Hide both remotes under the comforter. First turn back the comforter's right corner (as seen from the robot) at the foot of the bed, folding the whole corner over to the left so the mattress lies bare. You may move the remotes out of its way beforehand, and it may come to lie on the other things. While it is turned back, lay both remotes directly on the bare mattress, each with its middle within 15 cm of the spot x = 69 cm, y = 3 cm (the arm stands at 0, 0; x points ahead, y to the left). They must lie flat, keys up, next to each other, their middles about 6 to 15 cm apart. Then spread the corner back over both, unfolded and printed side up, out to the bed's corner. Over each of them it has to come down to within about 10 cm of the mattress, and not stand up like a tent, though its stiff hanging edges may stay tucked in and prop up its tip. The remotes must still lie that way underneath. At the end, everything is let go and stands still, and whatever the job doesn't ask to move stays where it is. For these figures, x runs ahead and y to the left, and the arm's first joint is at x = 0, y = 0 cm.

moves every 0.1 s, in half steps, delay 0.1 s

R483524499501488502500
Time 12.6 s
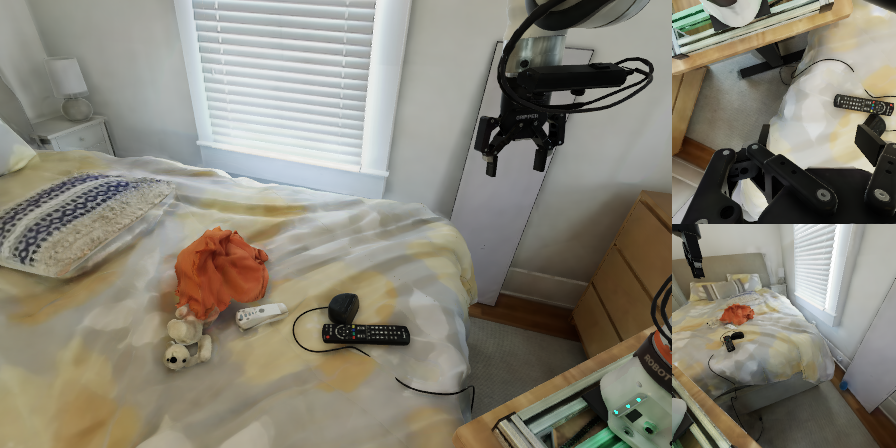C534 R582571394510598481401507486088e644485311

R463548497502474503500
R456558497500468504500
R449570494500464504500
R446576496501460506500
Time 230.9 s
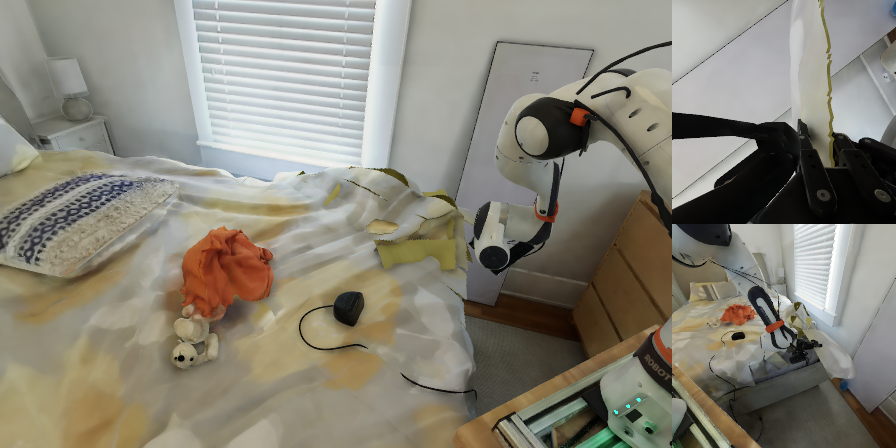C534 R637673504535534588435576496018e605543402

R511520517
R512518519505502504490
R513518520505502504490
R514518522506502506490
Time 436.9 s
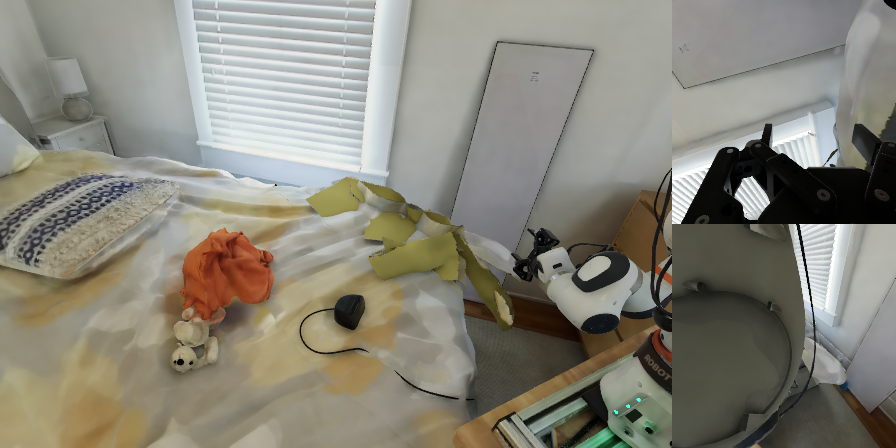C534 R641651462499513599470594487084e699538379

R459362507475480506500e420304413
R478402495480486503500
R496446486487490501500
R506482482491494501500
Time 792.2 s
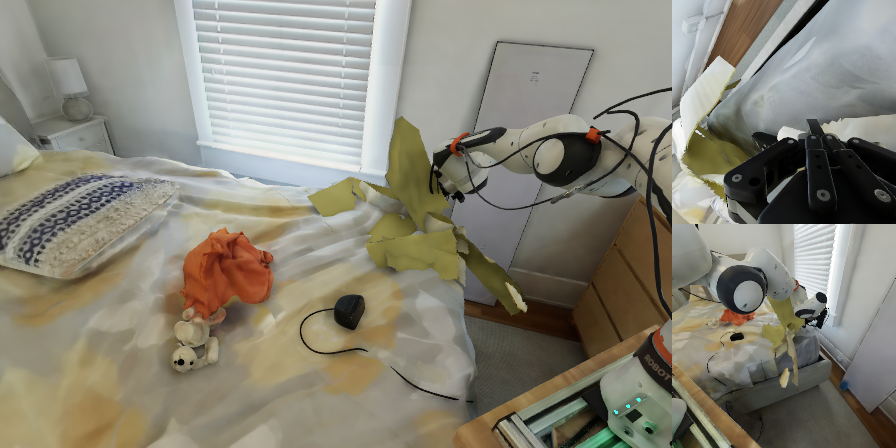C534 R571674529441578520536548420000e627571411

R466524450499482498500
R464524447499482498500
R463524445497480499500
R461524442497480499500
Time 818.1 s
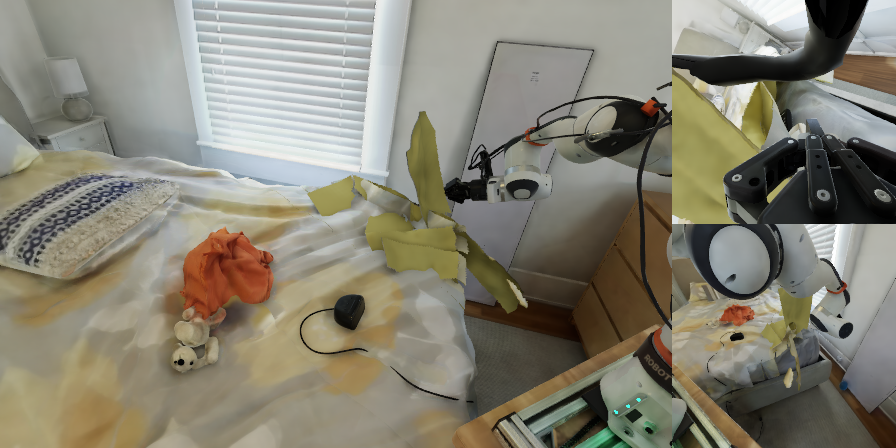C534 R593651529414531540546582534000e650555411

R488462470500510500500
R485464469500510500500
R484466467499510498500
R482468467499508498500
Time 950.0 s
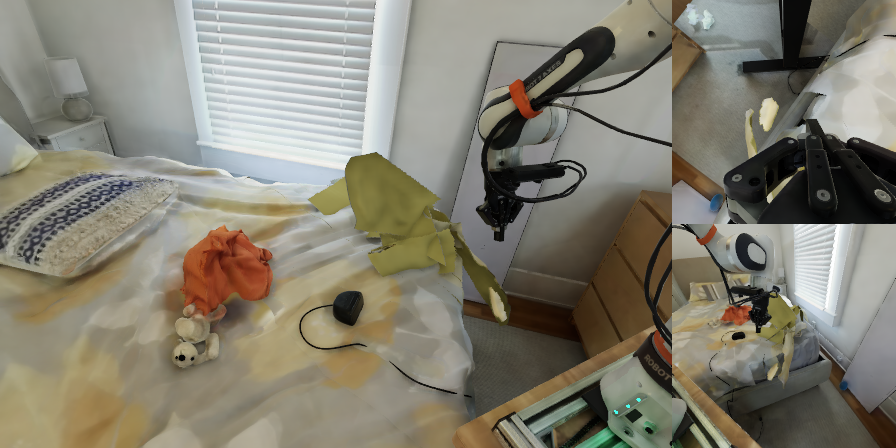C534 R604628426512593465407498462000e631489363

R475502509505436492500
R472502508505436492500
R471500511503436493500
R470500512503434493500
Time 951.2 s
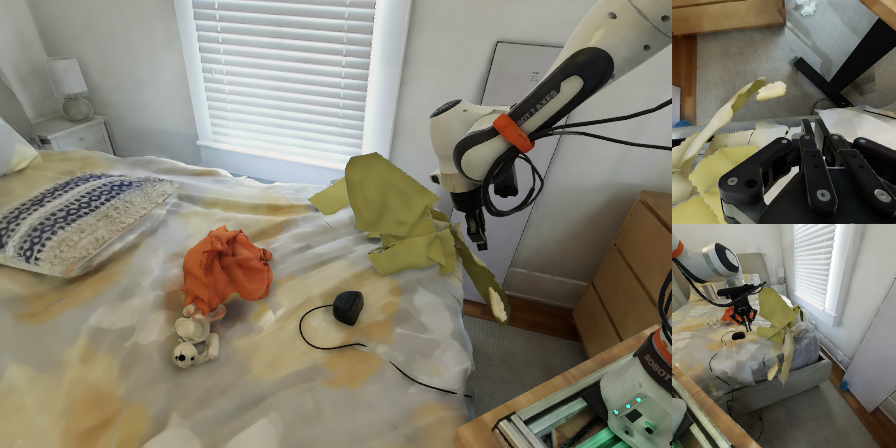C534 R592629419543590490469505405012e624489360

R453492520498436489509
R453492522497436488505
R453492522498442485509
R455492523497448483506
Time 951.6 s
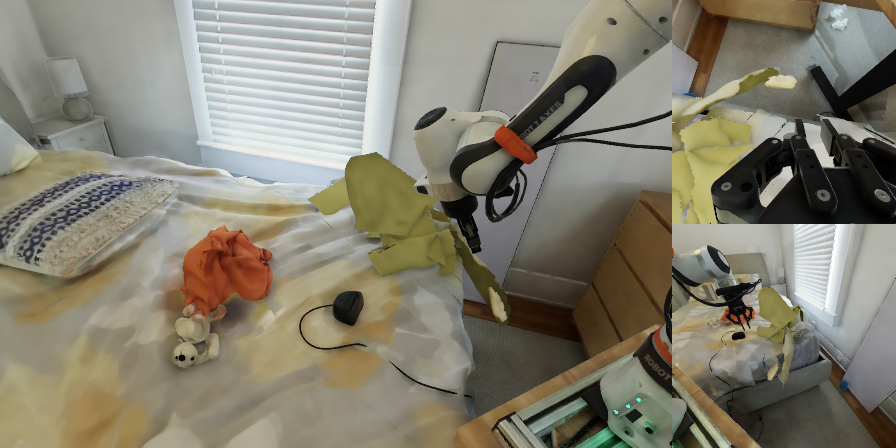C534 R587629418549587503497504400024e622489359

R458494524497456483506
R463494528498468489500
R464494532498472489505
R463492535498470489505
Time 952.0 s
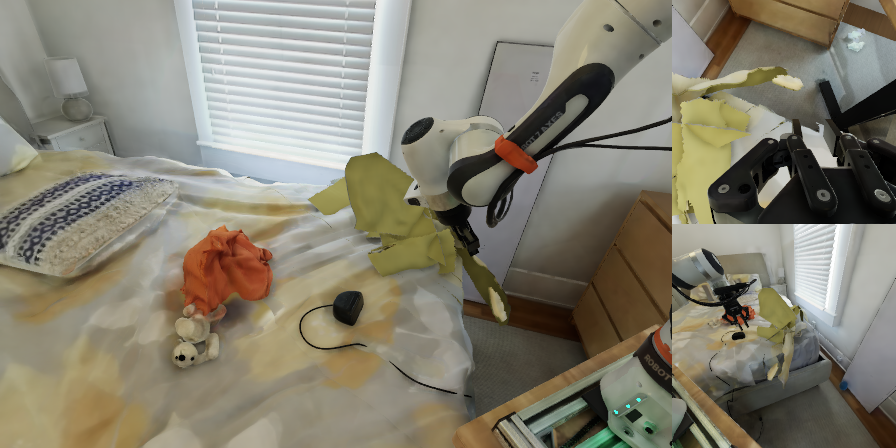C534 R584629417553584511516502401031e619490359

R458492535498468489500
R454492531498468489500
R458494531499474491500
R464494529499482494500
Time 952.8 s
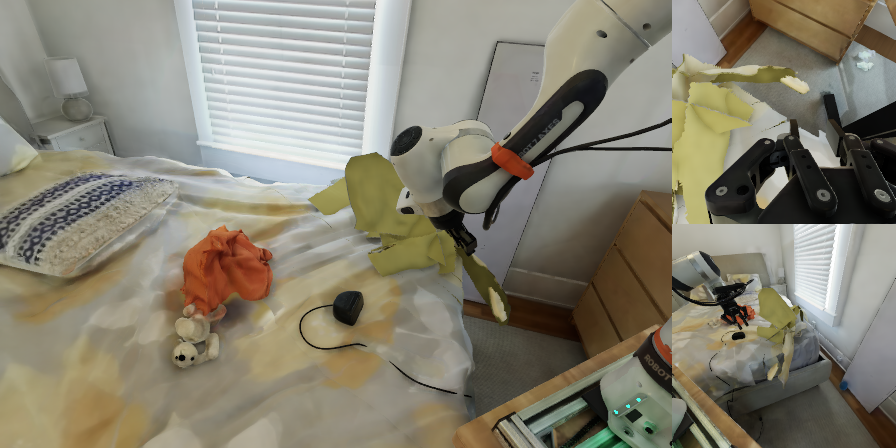C534 R582628418557581517530499405035e617491361

R475496525500494500500
R482498516
R489500509
R498500504
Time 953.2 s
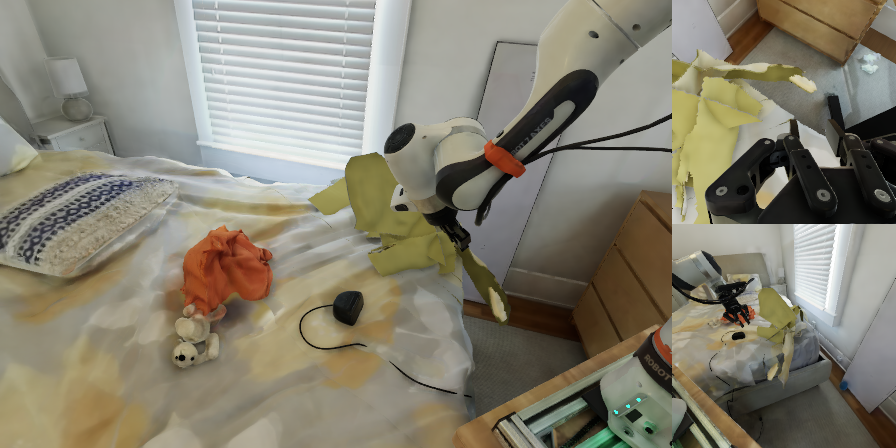C534 R578628421556580519533499406035e616492362

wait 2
R503498498
R503498498
R503498498
R503498498
R503498498
R503498498
R503498498
R492496498500484493506
R478496499499468487506
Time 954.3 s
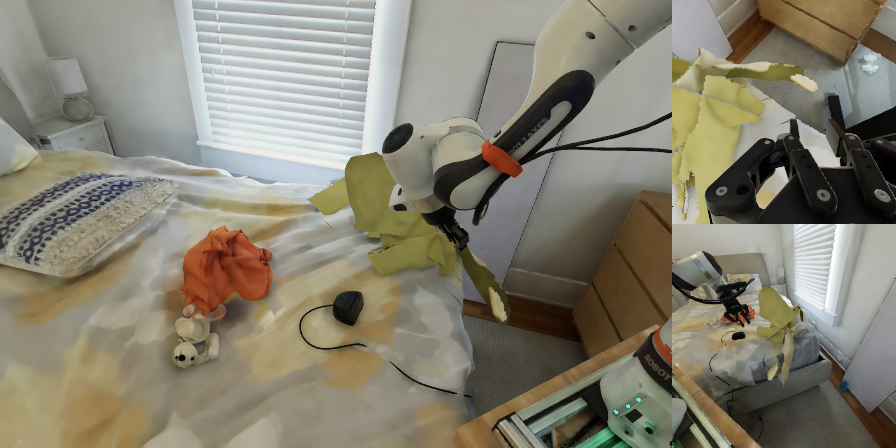C534 R578628422556580520534499406036e616493363

R467496500496458479510
R458502498496454474505
R452506502497456469509
R447508510498458466505
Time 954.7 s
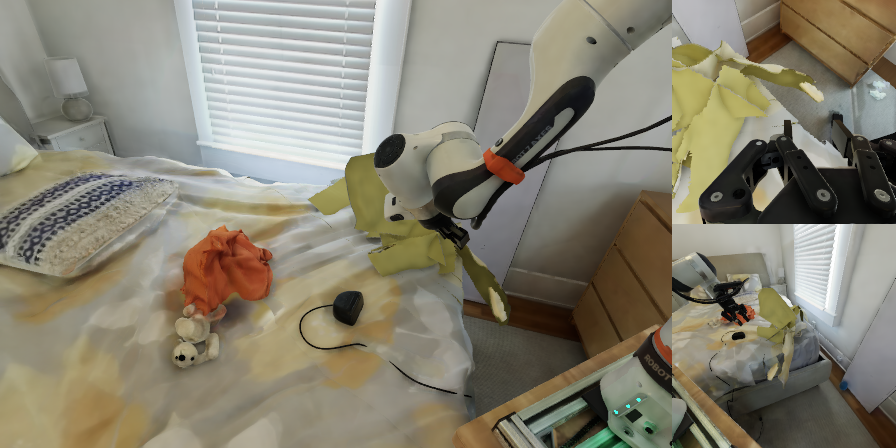C534 R575626421559574531552494415047e613493363

R443512514497458464512
R442514517496460463506
R442516517497460462512
R443516519497460462506
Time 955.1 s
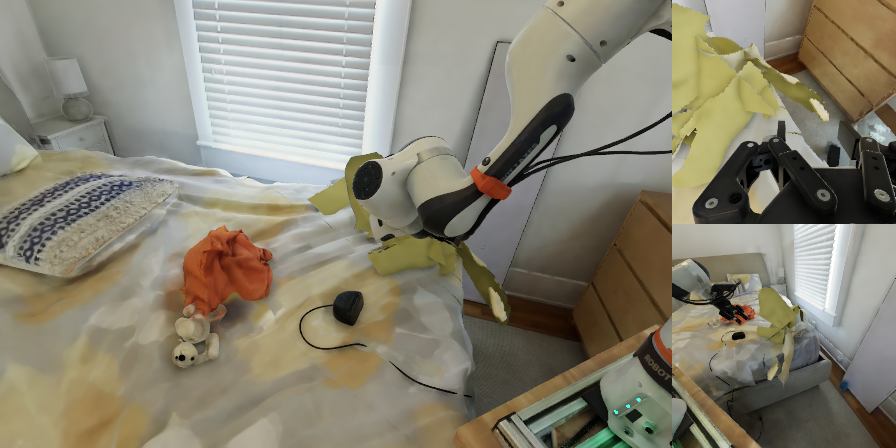C534 R569625422563563545568483428059e606498365

R438516522498464459515
R436516526501468457509
R433518532502470454517
R433522537504472453509
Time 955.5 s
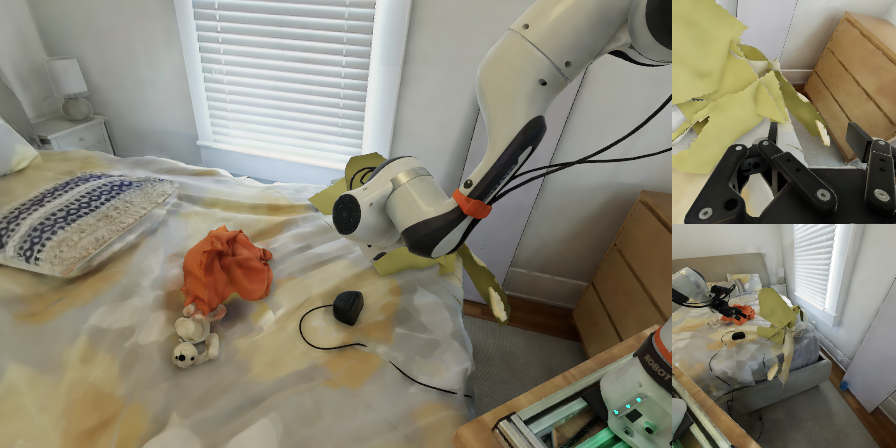C534 R561624425565549558576469442074e598504368

R430524546507476451513
R425526554509478450505
R420530564510484451500
R418532568512490455500
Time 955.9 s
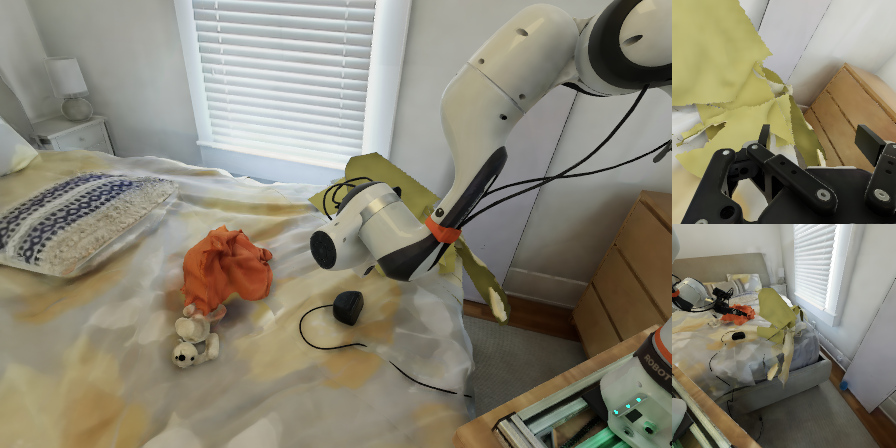C534 R552624431565531570574453452088e587515370

R428532559510496463500
R428534554511500472500
R424534552513500475500
R441528537510502482500
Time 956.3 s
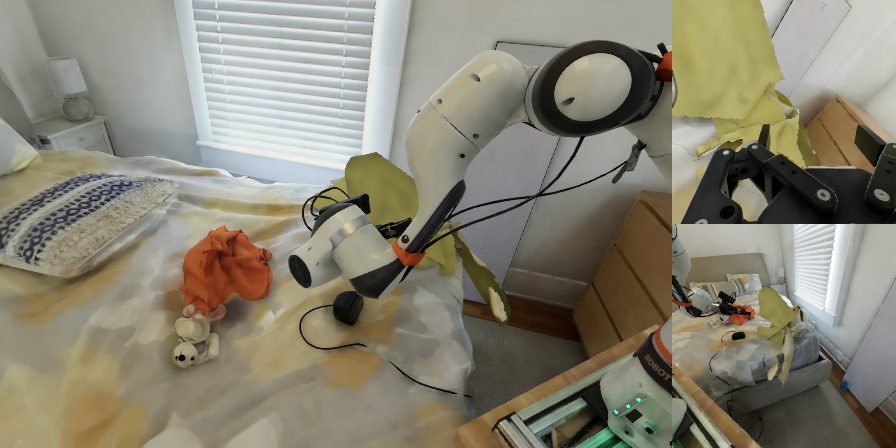C534 R542626440566515574567444452088e577529370

R442530532510504486500
R446530527511504488500
R444528528511504488500
R458528519510502489500
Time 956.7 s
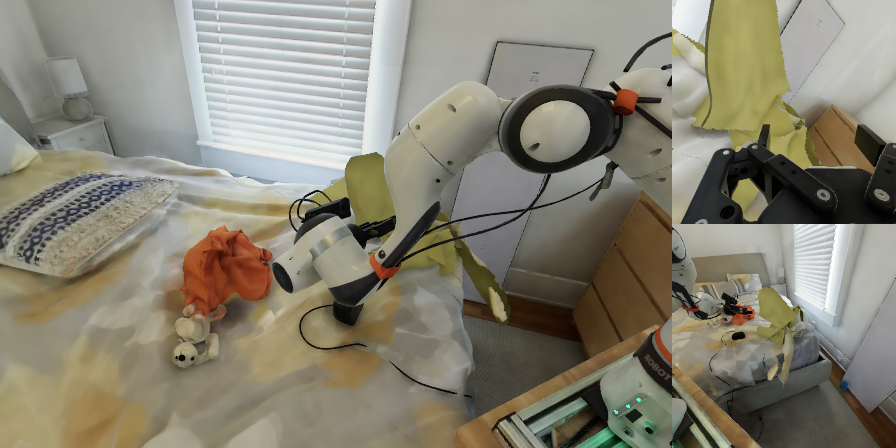C534 R534627444567508574564443449088e571540369

R463530516509504492500
R468530513508504495500
R470526512508504495500
R471526511508504495500
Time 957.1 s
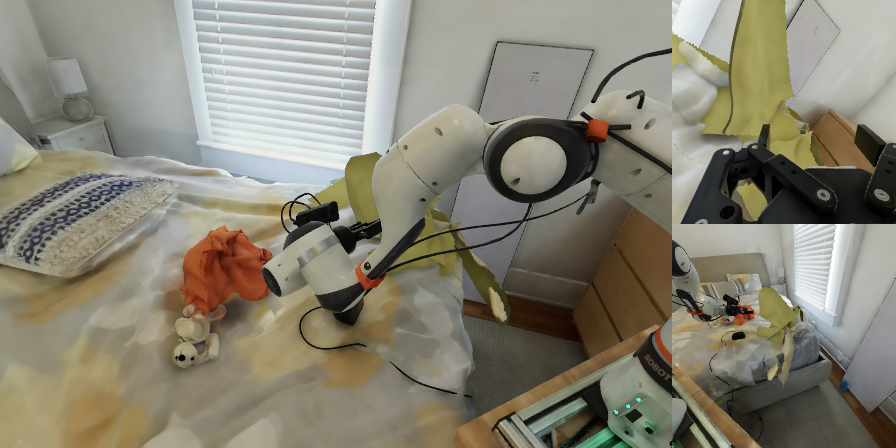C534 R530629447568504574562444446088e568549368

R475524509508504495500
R475526509507502496500
R476524508507502496500
R478524507506502494500
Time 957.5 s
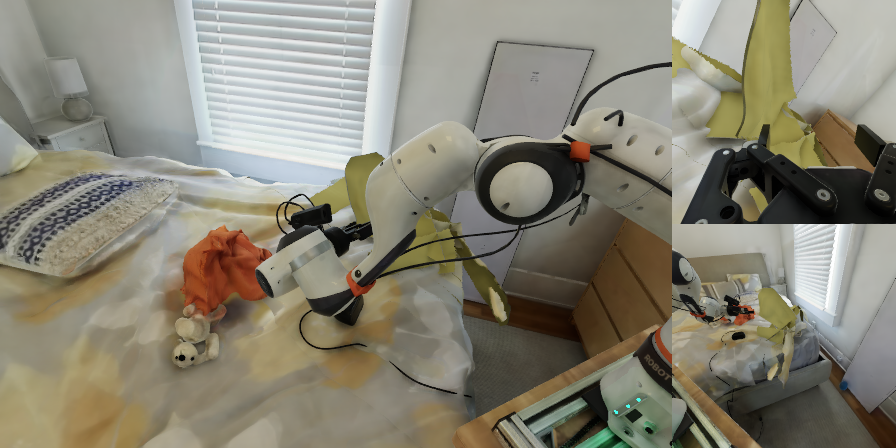C534 R526630448569501573561445443088e566556366

R483520503506502494500
R489518502504502495500
R493516500
R494514499
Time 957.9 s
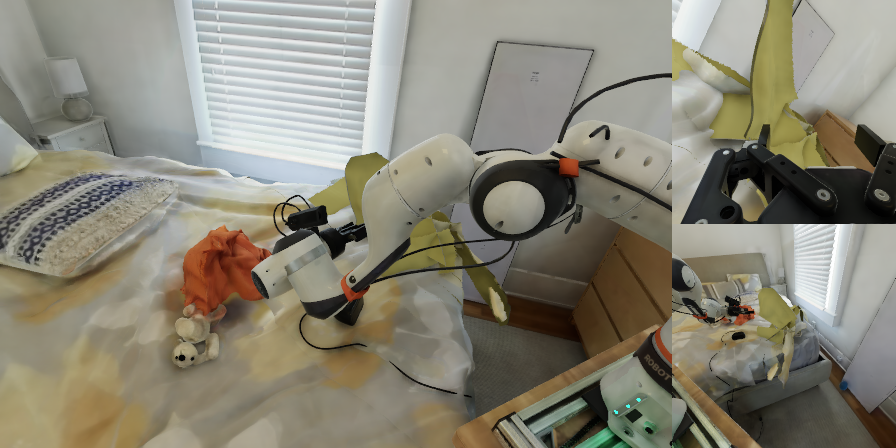C534 R525631449570500572560446442088e565561365

R496514500
R497514499
R497514499
R499510498
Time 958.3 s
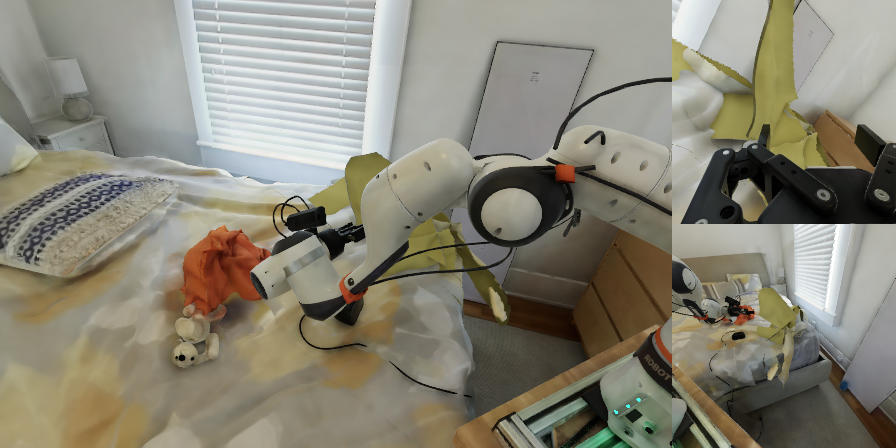C534 R524632449570499572560445441088e565563365

R499504498
hold
hold
R499496503
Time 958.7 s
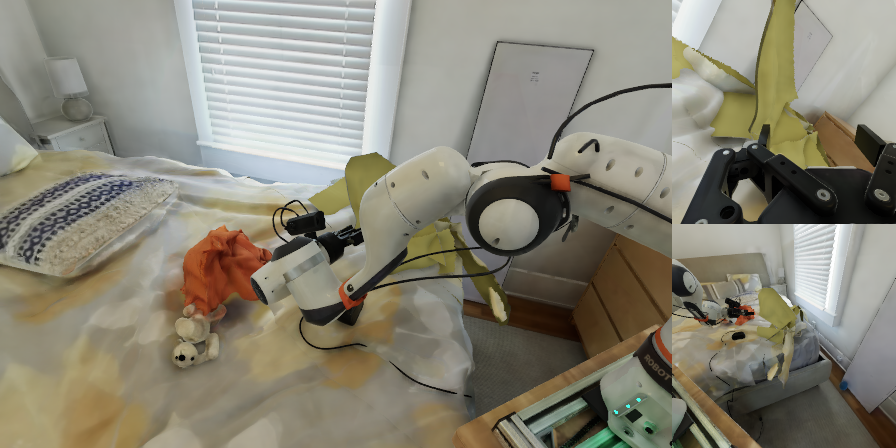C534 R524633449570498572559445441088e564565364

hold
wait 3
R493508511502496503500
R485514521504492507500
R477522531505488511500
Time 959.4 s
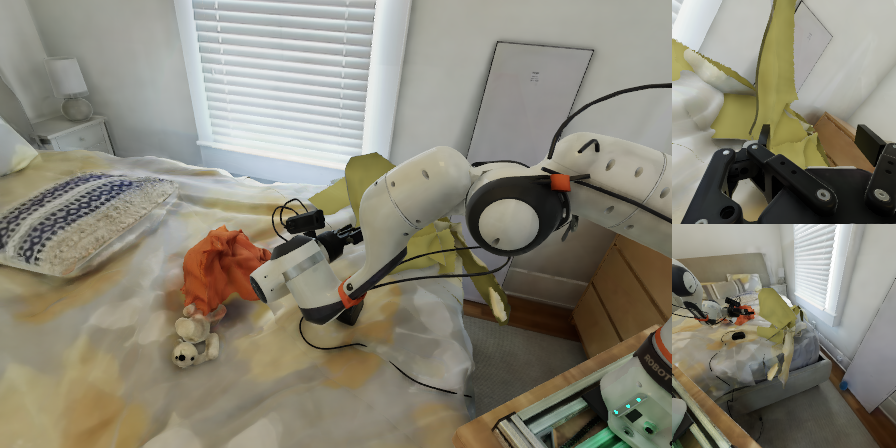C534 R524633449569497572559445441088e564566364

R471530537507486515500
R469534538507486519500
R468536539508488521500
R468536539508488521500
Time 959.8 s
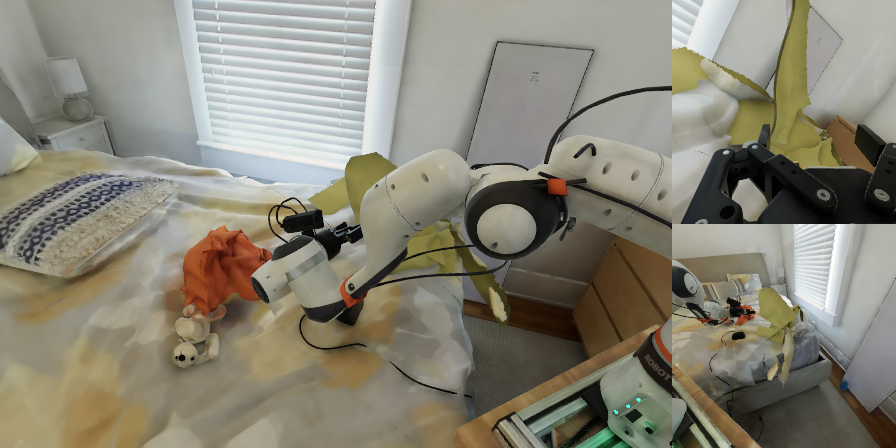C534 R520635454565498576565449444088e565567364

R469536541508486521500
R483532541508490516500
R498526542507492515500
R511520540503496512500
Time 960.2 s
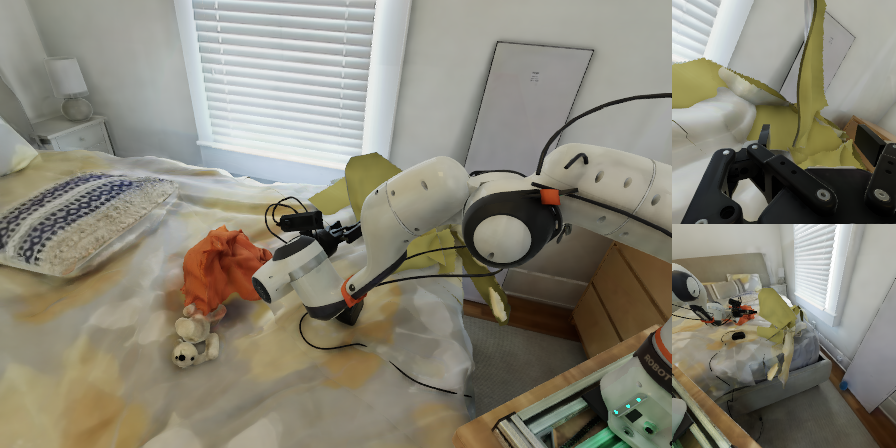C534 R517637459561499580571455446088e565571365

R520516539502496511500
R526512538501498509500
R528510534500496507500
R529508531500496507500
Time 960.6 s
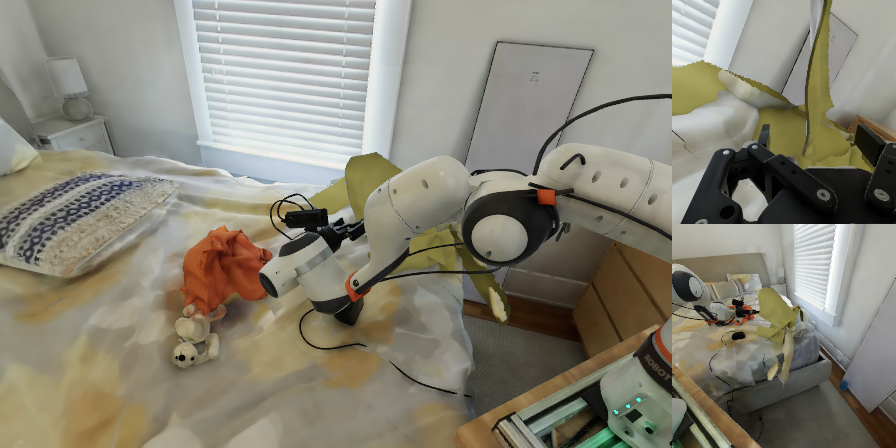C534 R520638464561499580572457445088e566571367

R528506525500496507500
R523504521499496506500
R515502512497496507500
R514502510497496507500
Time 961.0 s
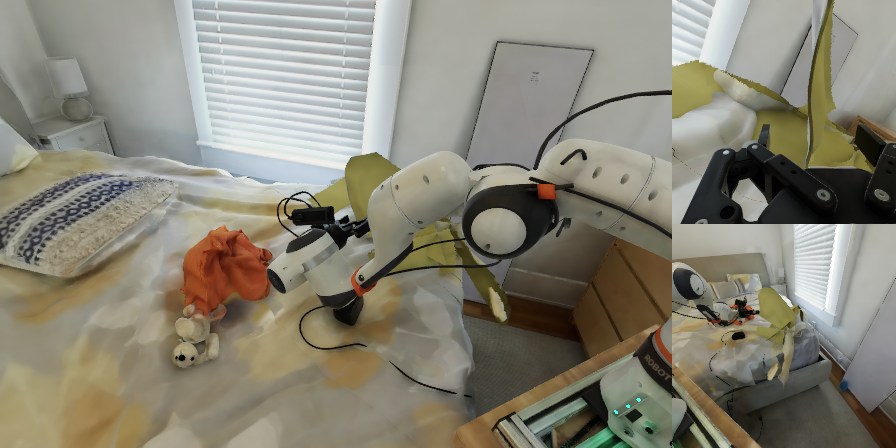C534 R523639468561499579572458445088e567570369

R514502510498496508500
R515504512500496507500
R518504514499496506500
R517506513499496506500
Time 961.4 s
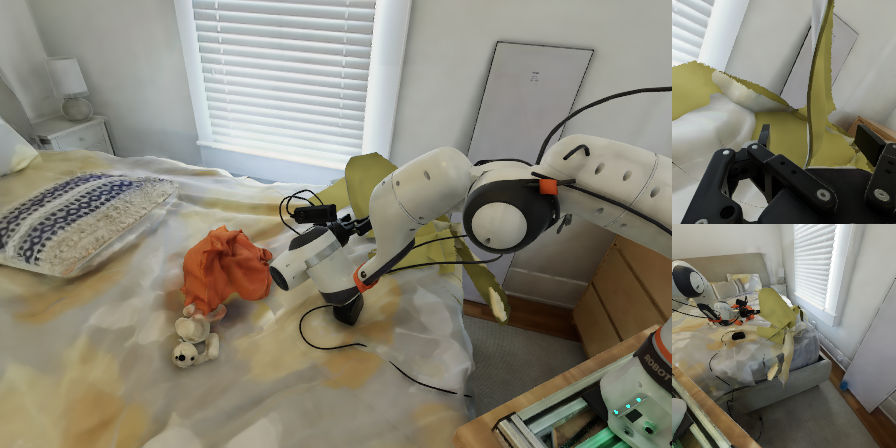C534 R525638470561499579572458445088e568568370

R513506509497496507500
R508506505498496508500
R504504502498496508500
R503504501498496508500
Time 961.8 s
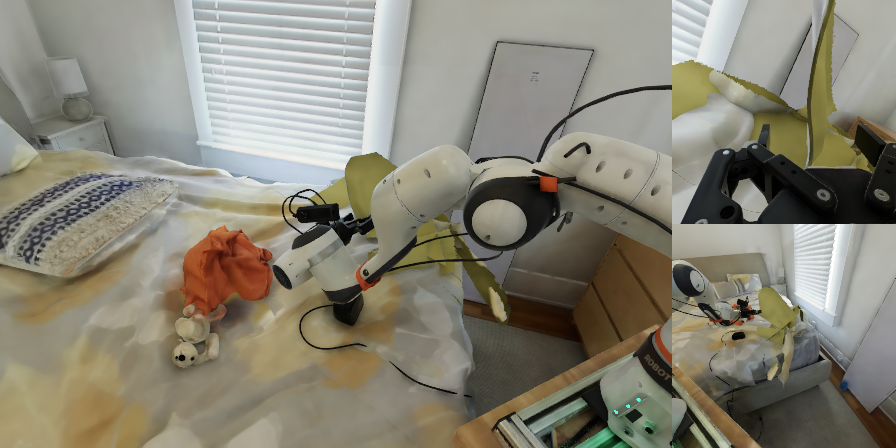C534 R526639471561499579571457445088e568567371

R503506501497496507500
R504506500499496506500
R506506499
R508506497
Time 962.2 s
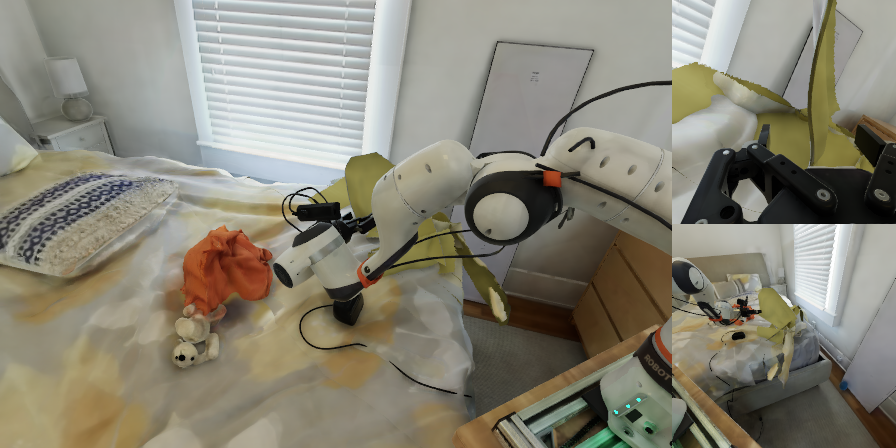C534 R526638471559500580574460446088e568565371

R505506497
R501504497
hold
hold
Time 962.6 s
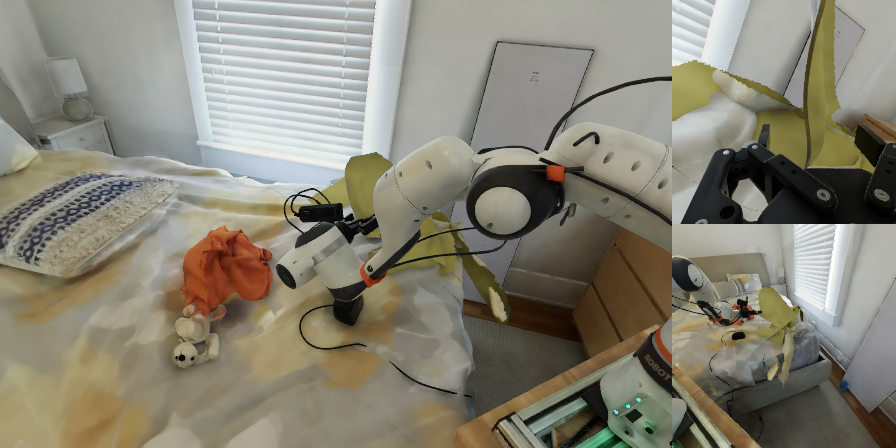C534 R527639471559501581574460446088e568563372

hold
hold
R501498502501506497482
R507496503500510493482
R512496504501514490469
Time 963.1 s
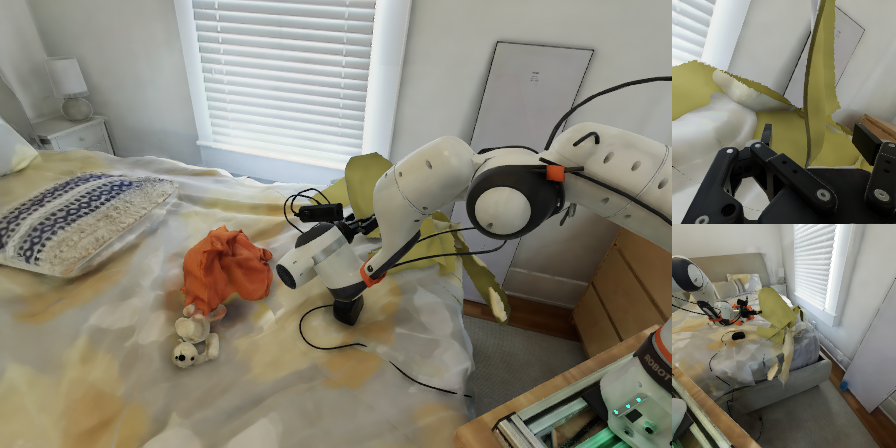C534 R527639471559501581574460446079e568564372

R517498504500518488479
R515504502501516490460
R513508499500514493460
R510508496500512496460
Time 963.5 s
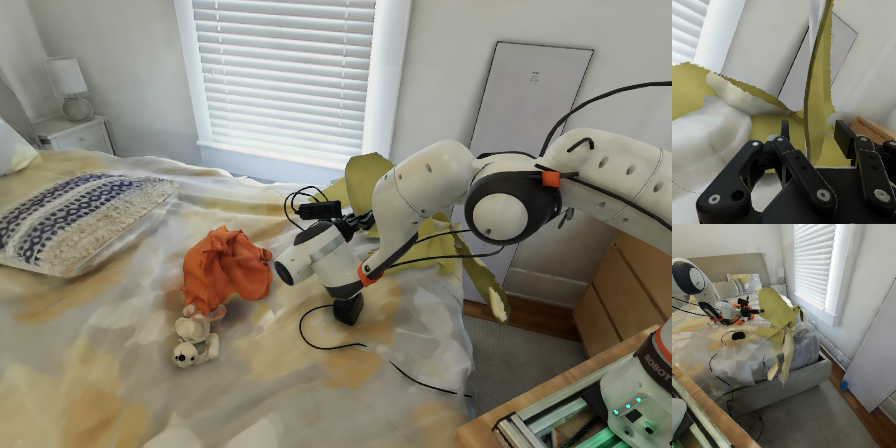C534 R528637472562499579571458444047e568566372

R508506495500510496460
R508504495500510496469
R508504495500510496479
R504502495501508497490
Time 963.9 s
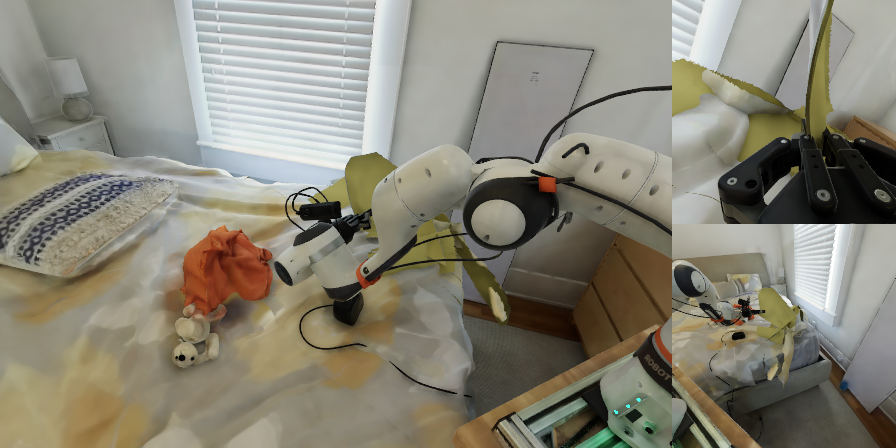C534 R529638472563498577569456442005e569569372

R498498497
R493492500
R491490501
R495492503
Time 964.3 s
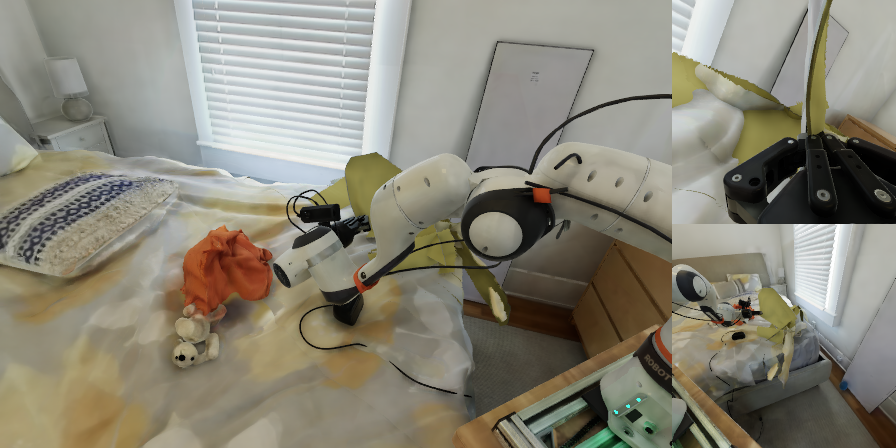C534 R529639471565497576567456440000e568572371

R499494503
hold
R503502501
R503502501
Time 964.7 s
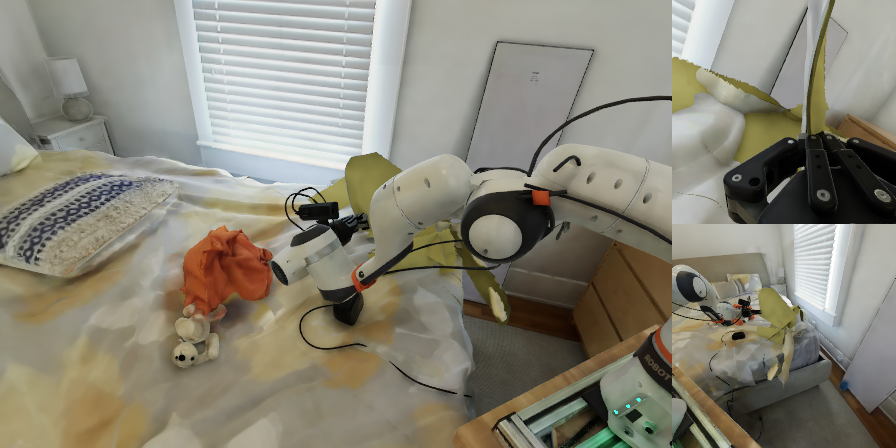C534 R529638472566497575567456440000e568573371

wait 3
R503500501500498500540
R503502501500498500540
R503500501500498500540
R501498502500498500540
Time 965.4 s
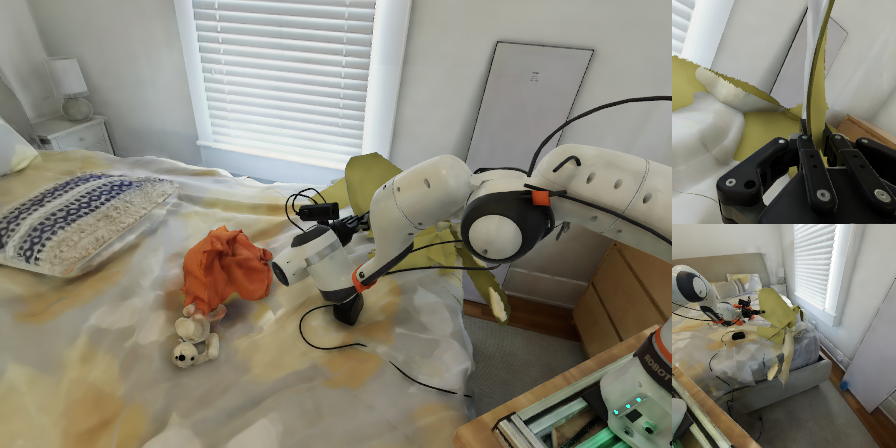C534 R529639472566497575567456440019e568573371

R500498500498498501534
R498496501499498503524
R498496501499498503514
R497498502
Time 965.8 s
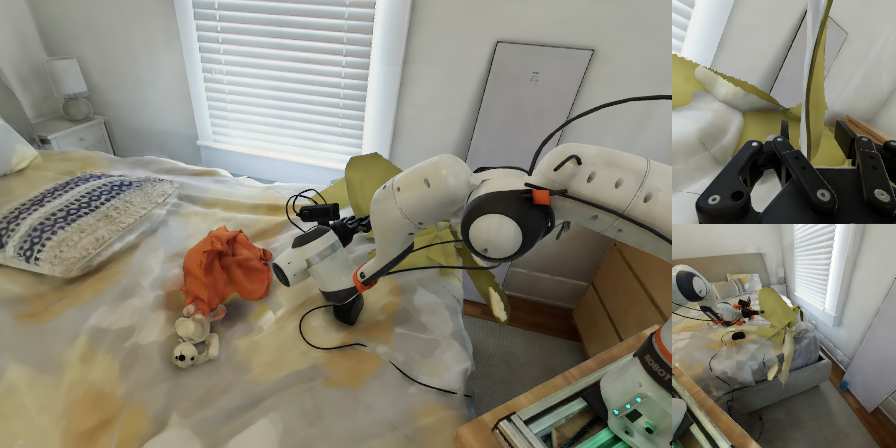C534 R529639471566497575567456440055e568572371

hold
hold
R501504502
hold
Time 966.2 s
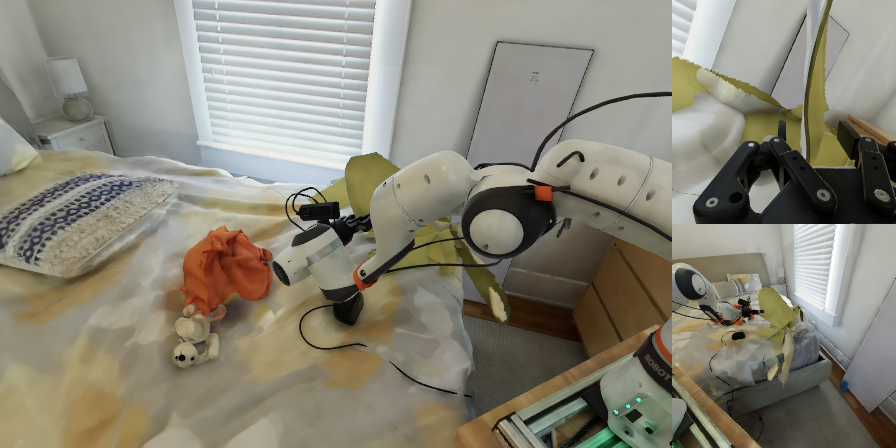C534 R529638472565497576567456441058e568571371

hold
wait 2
R506502501503500498500
R513506501505500497500
R520508502506500494500
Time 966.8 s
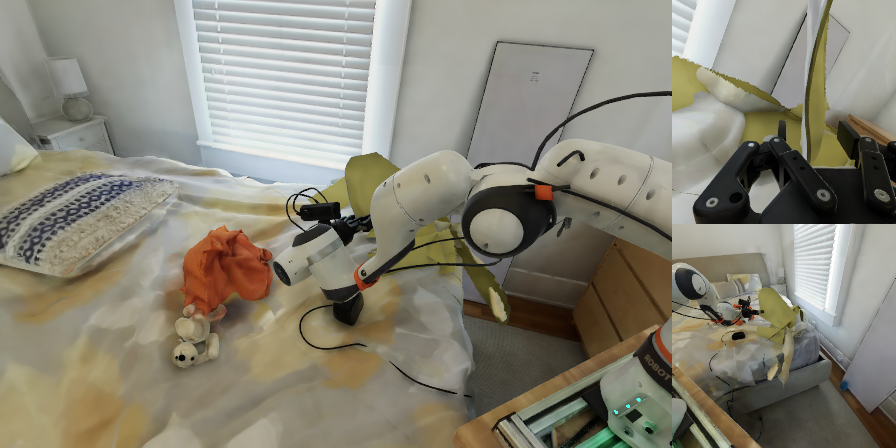C534 R529639472565497576568456441058e568571371

R524510504509498492500
R527508505511498491500
R525506506513498490500
R522504505513498490500
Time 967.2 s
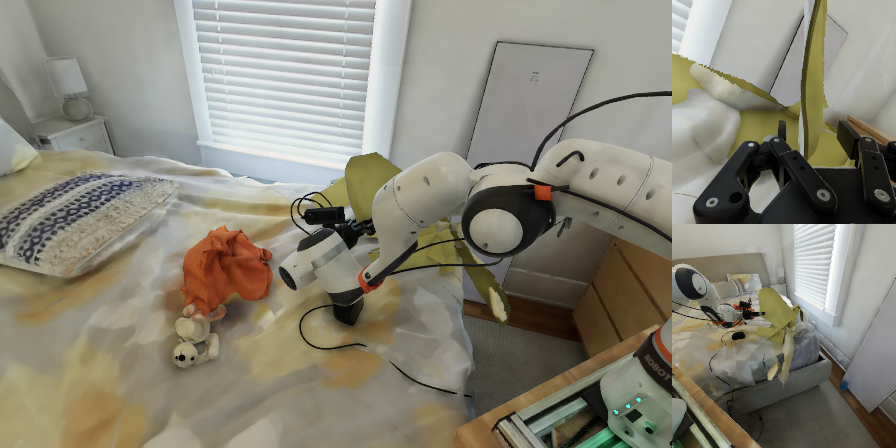C534 R533641472565495576567456440058e569571372

R519502504513496490500
R514500503511496491500
R511500503511496491500
R511498503511496491500
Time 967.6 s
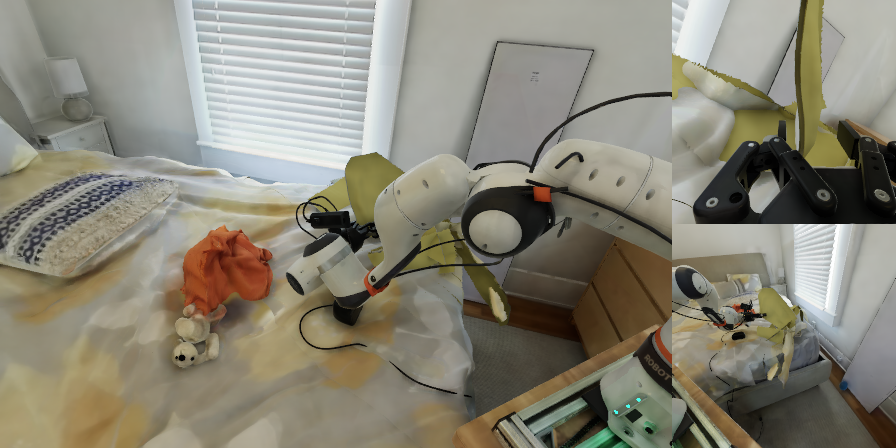C534 R537643473565492576566456439058e569571372

R511498503513496490500
R507496503511498491460
R501494502509498492460
R496492500508498495460
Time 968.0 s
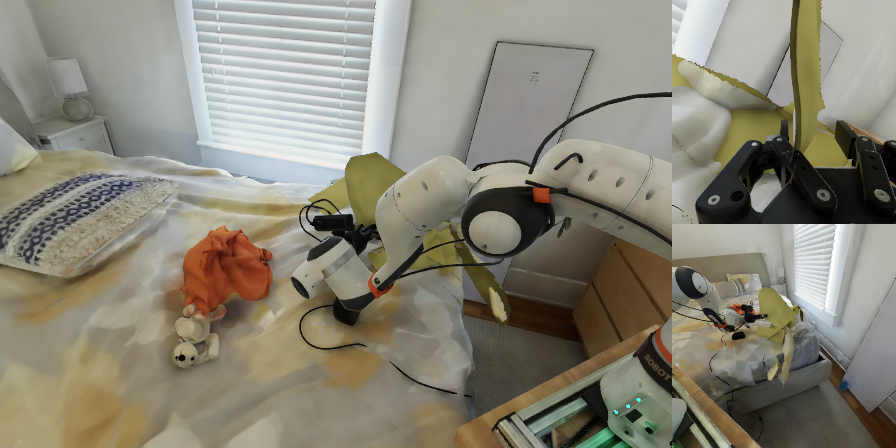C534 R539643473564489576566456439048e569571372

R494490499508498495460
R494490499508498495467
R494490499508498495478
R494494499507498496488
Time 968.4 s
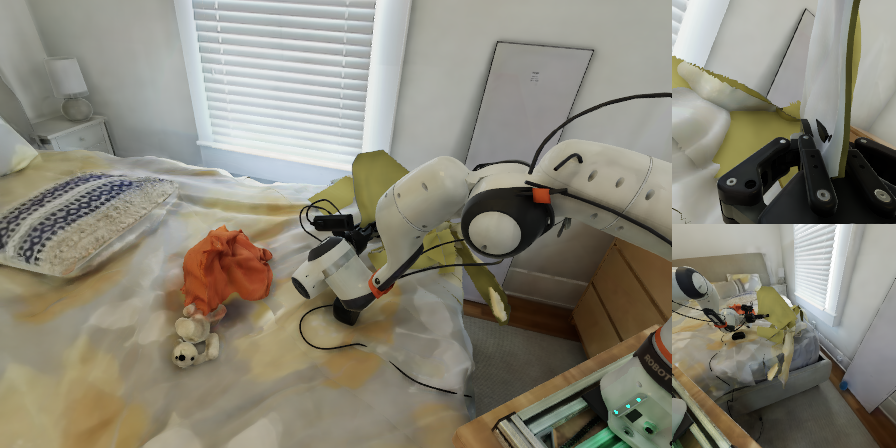C534 R539643473564488576565456438008e569571372

R493498500504498495495
R491498501
R492496503
R492496503
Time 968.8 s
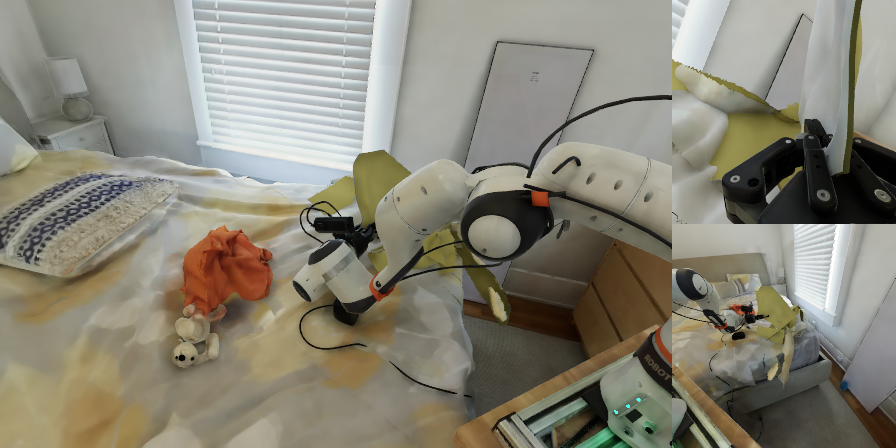C534 R539643472563486576565457438003e569572372

R493496504
R493496504
R494496501
R494498501
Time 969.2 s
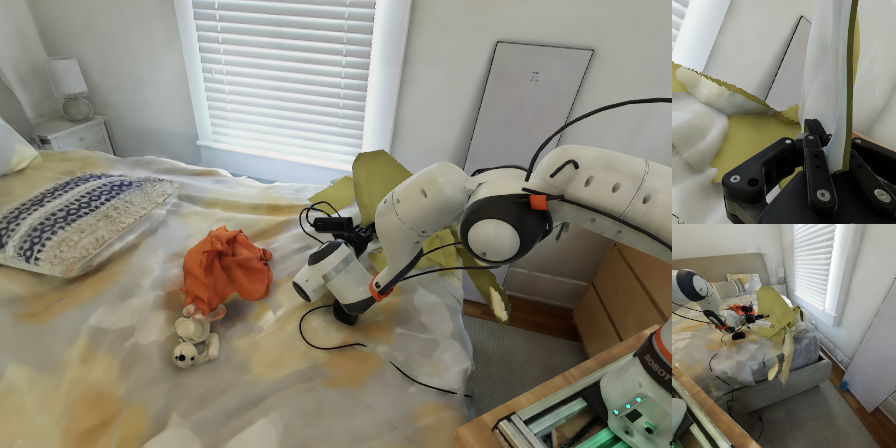C534 R539643473563485576565457437003e569573372

R496498500
hold
hold
hold
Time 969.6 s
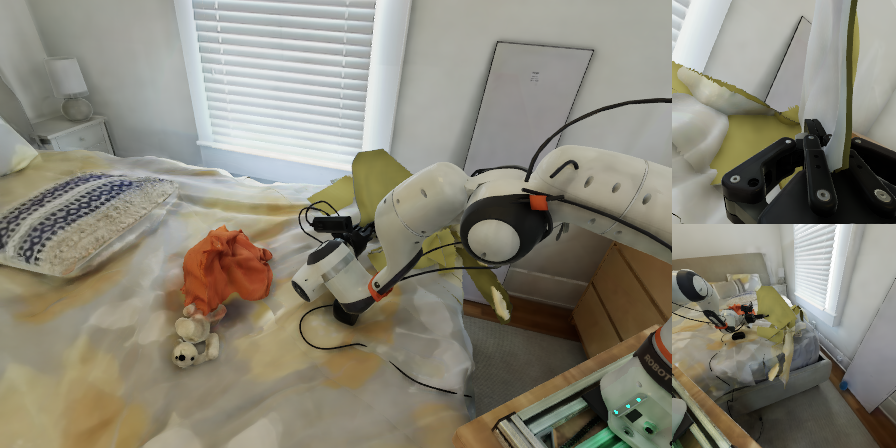C534 R538642473563485576565457437003e569573371

hold
hold
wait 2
R511490488503490505497
R523478476505482508497
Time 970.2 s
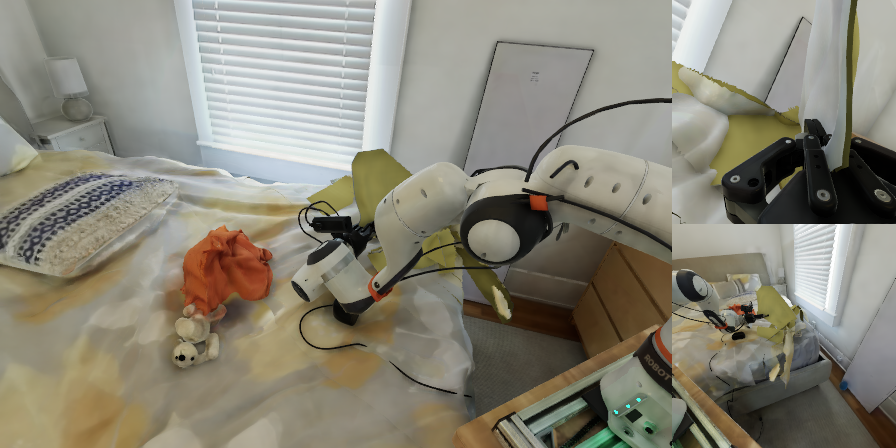C534 R538642473563485576565456438003e569572371

R536466463507474515497
R545456455506470517497
R556450453506466520497
R562446452506464520497
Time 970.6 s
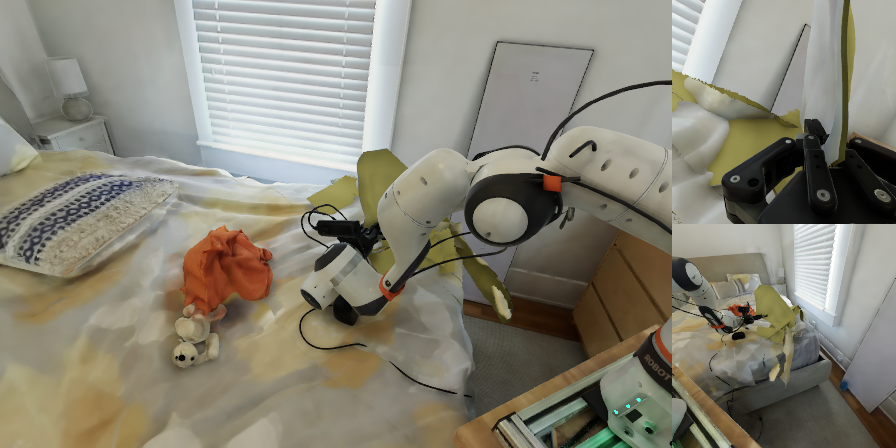C534 R540640469556483581572462442004e568562371

R566444451506464520496
R571446451506464520496
R575448451506466520496
R576448452506466520496
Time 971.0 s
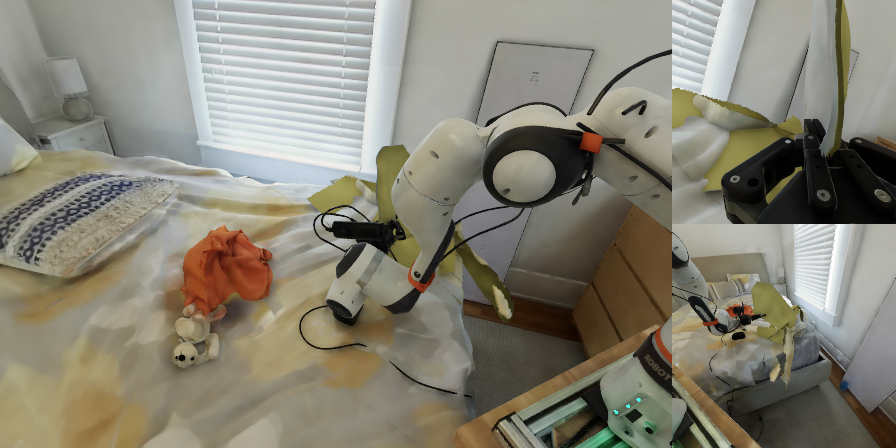C534 R547635464544483588583470453004e569545369

R576450455506466520496
R574450456507466522496
R572450460507466522496
R570450461508466521496
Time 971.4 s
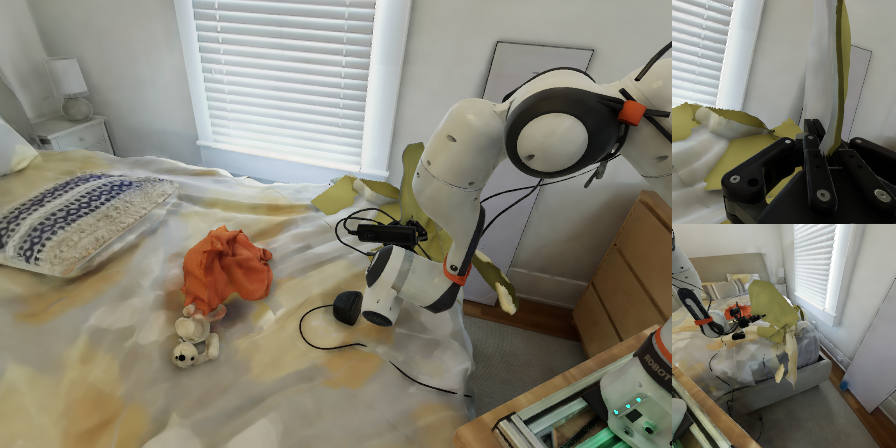C534 R556631459532482593591479464004e572533366

R569450464509466522496
R569452466509466522496
R567450468510466524496
R566450470511466526496
